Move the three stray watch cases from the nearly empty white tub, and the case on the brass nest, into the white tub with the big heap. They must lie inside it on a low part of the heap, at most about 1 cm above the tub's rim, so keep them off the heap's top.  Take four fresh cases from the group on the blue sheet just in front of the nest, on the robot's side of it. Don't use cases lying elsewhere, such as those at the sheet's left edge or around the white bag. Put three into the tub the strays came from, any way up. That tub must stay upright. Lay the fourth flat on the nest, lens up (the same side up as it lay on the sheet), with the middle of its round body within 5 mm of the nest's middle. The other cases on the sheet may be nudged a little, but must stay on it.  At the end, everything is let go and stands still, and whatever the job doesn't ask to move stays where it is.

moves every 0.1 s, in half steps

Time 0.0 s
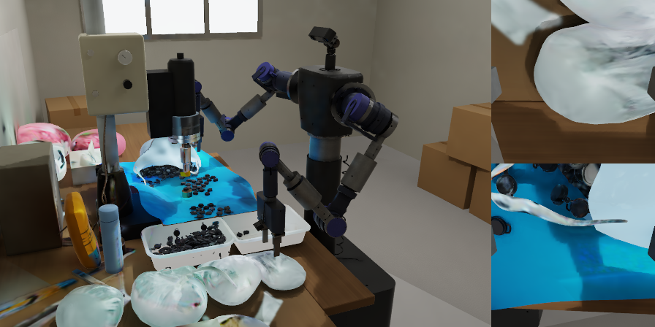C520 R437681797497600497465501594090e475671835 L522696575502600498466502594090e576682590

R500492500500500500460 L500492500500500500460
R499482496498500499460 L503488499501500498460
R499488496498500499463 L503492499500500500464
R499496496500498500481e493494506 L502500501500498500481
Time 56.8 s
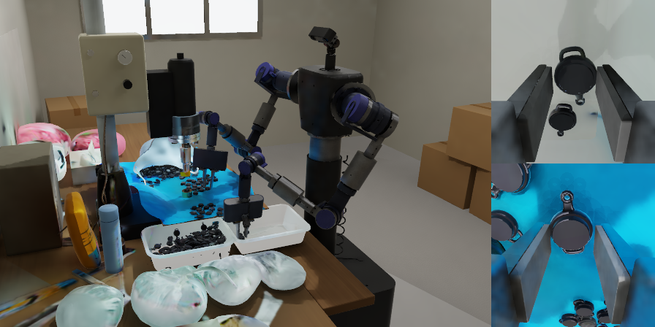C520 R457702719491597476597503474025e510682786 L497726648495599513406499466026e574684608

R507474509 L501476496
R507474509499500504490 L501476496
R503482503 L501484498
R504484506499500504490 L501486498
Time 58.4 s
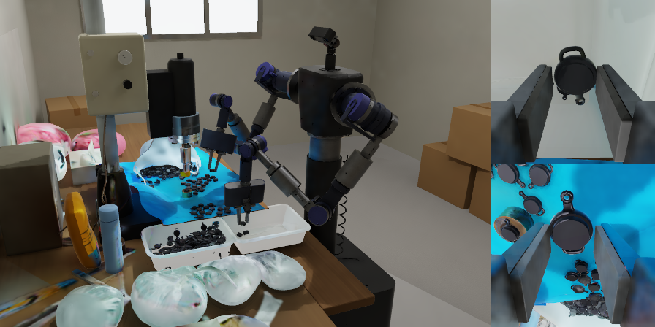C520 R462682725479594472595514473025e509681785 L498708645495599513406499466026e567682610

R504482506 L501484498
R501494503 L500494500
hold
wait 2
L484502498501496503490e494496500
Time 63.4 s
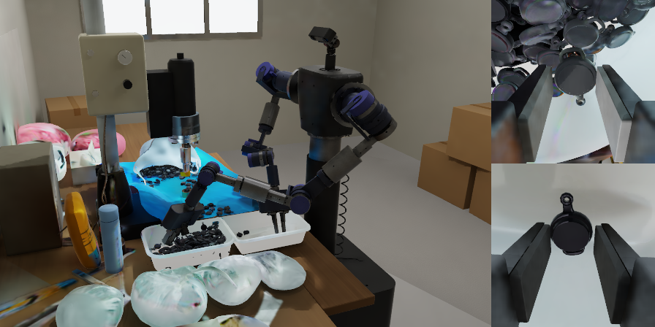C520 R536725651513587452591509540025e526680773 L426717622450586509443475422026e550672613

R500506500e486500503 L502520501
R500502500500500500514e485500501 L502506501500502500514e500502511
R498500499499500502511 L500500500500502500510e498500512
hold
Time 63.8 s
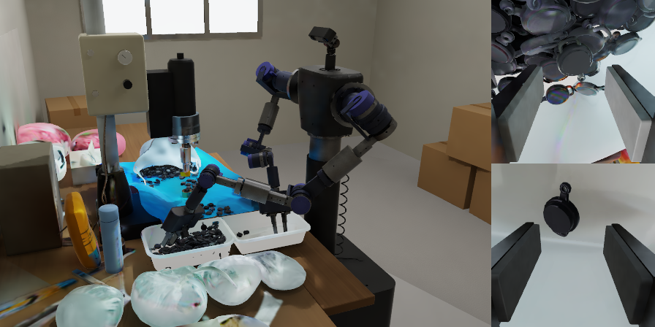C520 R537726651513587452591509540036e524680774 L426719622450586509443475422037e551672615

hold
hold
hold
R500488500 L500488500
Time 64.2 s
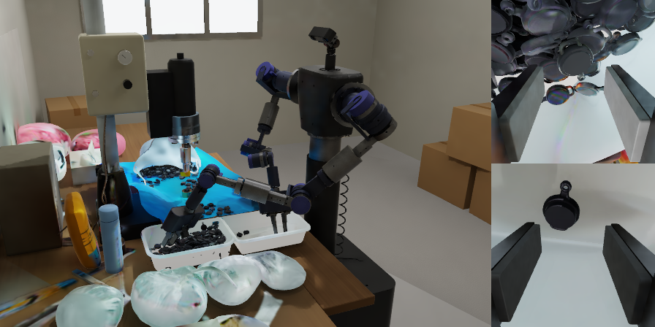C520 R537726651513587452591509540036e524680774 L426719622450586509443475422036e551672615

R500476500 L500476500
R500484500 L500484500
R500484500 L500488500
R500476500 L500482500
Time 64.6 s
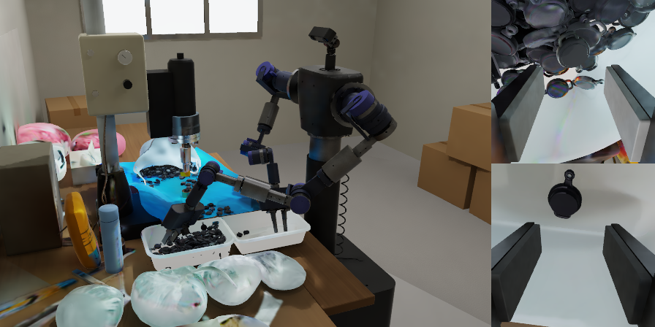C520 R537722652512587452591509540036e524679773 L427717622450586509442475422036e550672615

R498472499 L500480500
R500472500 L500480500
R501472498 L498480499
R501470498 L500480500
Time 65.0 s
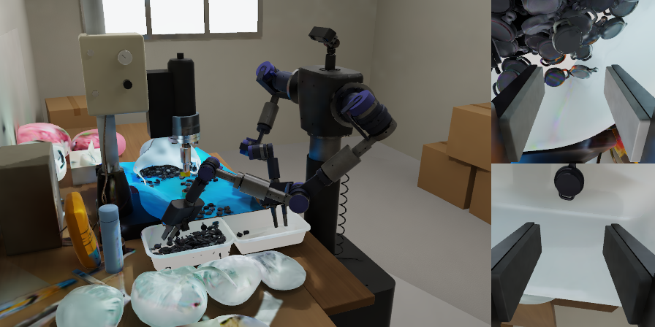C520 R537716651512587452591509540036e523678771 L426712622450586509442475423036e549671615

R500472500 L500478500
R500482500 L499486502e494496511
R500482500 L499488502e495498513
R500476500 L499484502
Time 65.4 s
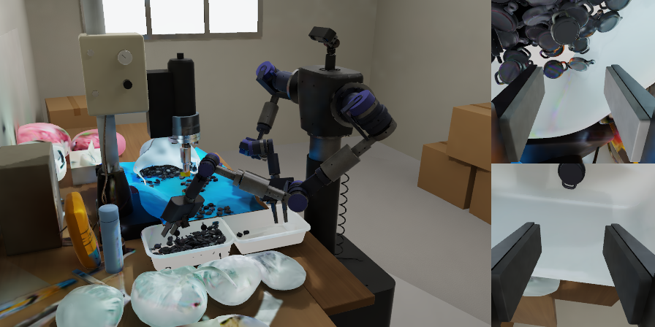C520 R537712652512587452591509540036e523677770 L427709622450586509442475422036e548670616

R499472497 L498480499
R499472497 L500478500
R500470500 L500478500
R500470500 L500480500
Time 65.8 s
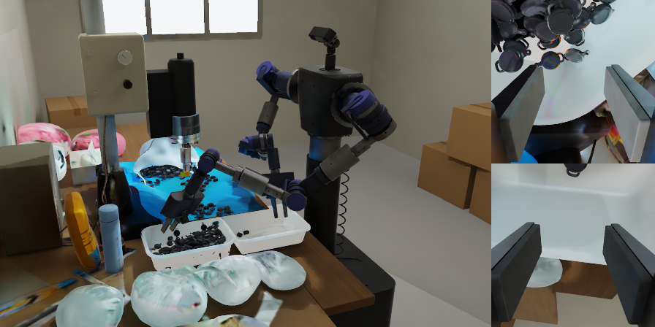C520 R536706651512587452591509540036e522675768 L426705622450586509442475422036e547669616

R500472500 L500480500
R500482500 L500486500
R501494498 L498496499
hold
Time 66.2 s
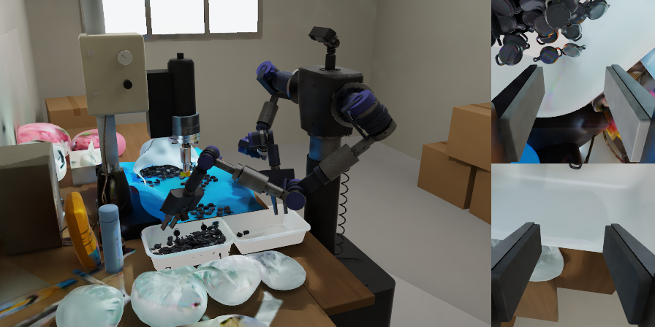C520 R536702651512587452591509540036e521674766 L426702622450586509442475422036e546669616

hold
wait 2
R494502504e495502502
R477504517501494503500e481504510
R454508532504488508500e465506519
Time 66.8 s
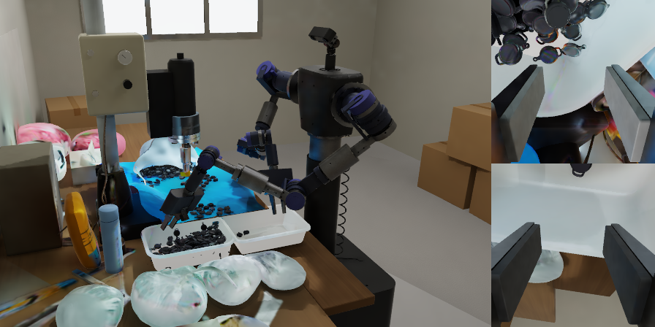C520 R533702654512587453590510543036e518675768 L426702622450586509442475422036e546669616

R431512549505484510500e447508529
R413512564504478512500e431510543
R396510581505472517500e419508553
R388506595506468519500e413504562
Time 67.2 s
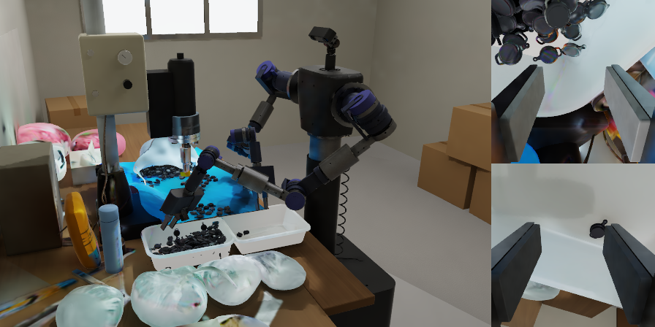C520 R515704669511590458578518560036e504676777 L426702622450586509442475422036e546669616

R383500610508466520500e406498572
R379494626510462521500e400490581
R380488637511458521500e401484590
R388480644511458521500e407478596
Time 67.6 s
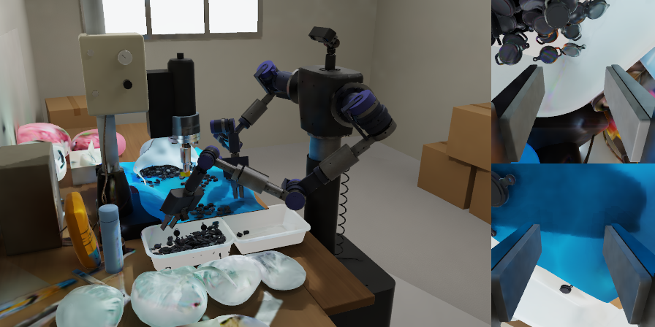C520 R490702696508594468552523582036e484674795 L426702622450586509442475422036e546669616

R393474653511456521500e410470606
R404470659513454522500e418464608
R416466659514454520500e429460606
R425464658515456516500e440456606
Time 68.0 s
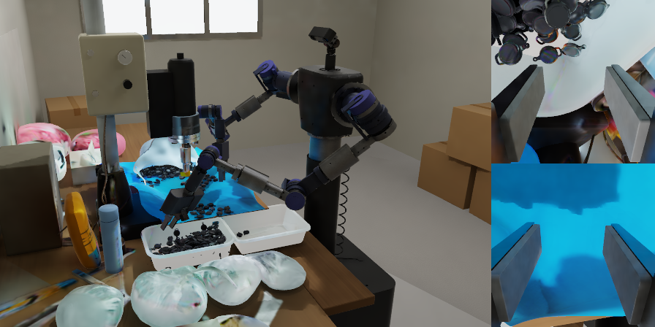C520 R472695729503598480516519597036e468666817 L426702622450586509442475422036e546669616

R439464648516458514500e451454599
R450464642516462514500e460454592
R461466629517464513500e469456585
R473470609516470508500e477460568
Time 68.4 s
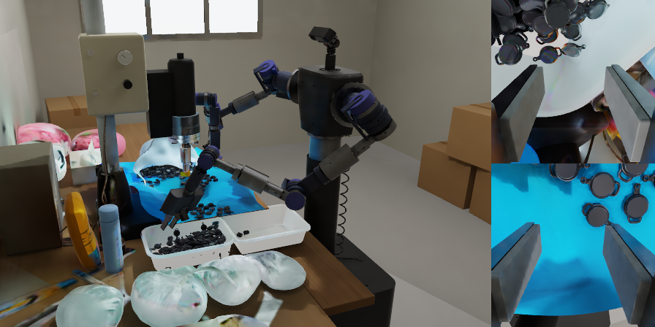C520 R463688758499600492485507599036e460657835 L426702622450586509442475422036e546669616

R480474589513476505500e486468557
R487480565509482503500e491476543
R493490536506492502500e497486526
R497498514e500496511
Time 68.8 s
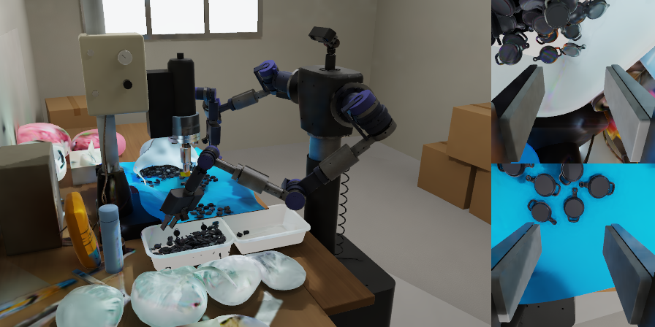C520 R460684769497600498475501597036e458653843 L426702622450586509442475422036e546669616

hold
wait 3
L509500505501502498500e503502497
L530504517501510496500e513510488
L559510537505522493500e528520476
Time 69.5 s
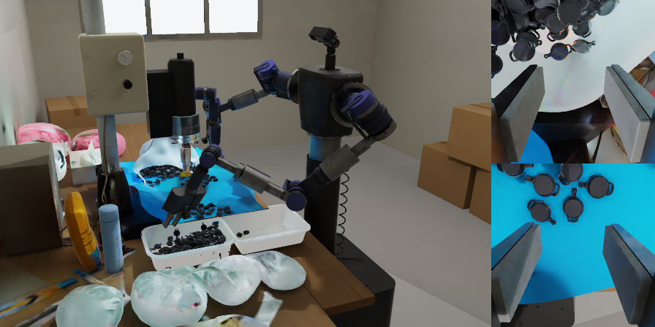C520 R460684770497600498475501597036e458652843 L430701625452587513438477425036e548670614

L593516553508534490500e540528466
L620514567509544488500e551532459
L647516575507554486500e558532453
L670516582507560486500e563530451
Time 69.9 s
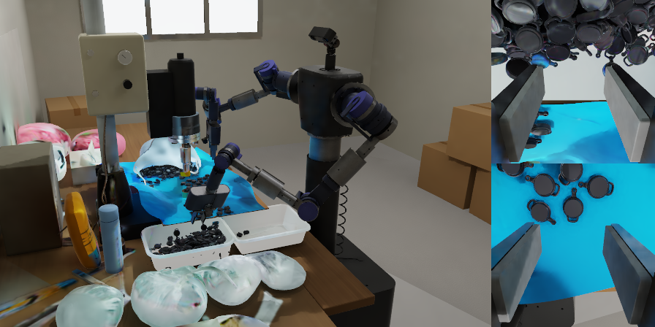C520 R460684770497600498475501597036e458652843 L453704638466589530416486447036e556675607

L680514579507560486500e563528455
L684512567507560486500e560522458
L665506550505554487500e551516465
L632504535504542489500e537510473
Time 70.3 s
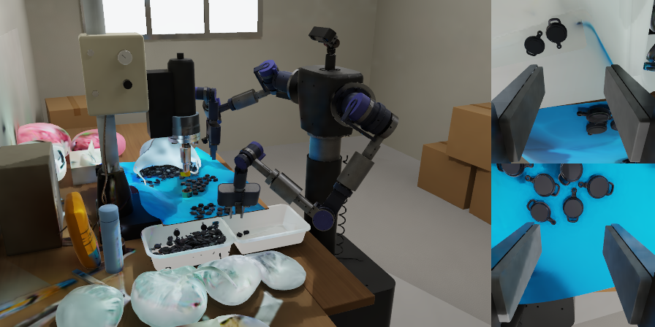C520 R460684770497600498475501597036e458652843 L494706654494589545400497492036e569680597

L580504519503526492500e525506484
L530500507501510498500e511502493
L506500502
hold
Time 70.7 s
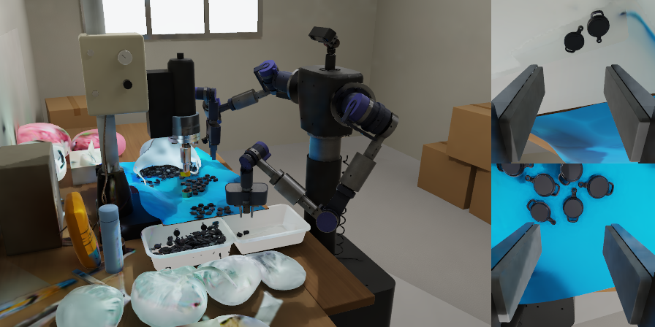C520 R460684770497600498475501597036e458652843 L502706656500589545400500500036e572681596

hold
hold
L495510502498498499471
L490522505496496499471
L488524509496496501489
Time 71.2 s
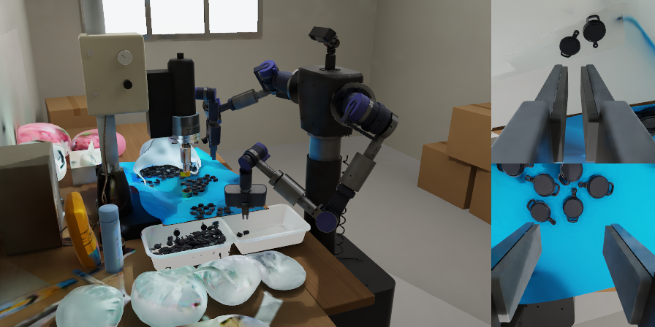C520 R460684770497600498475501597036e458652843 L500708656499590544400499499008e572681596

L488524509496496501500
L488524509496496499500
L492516505
L492516505497496501500
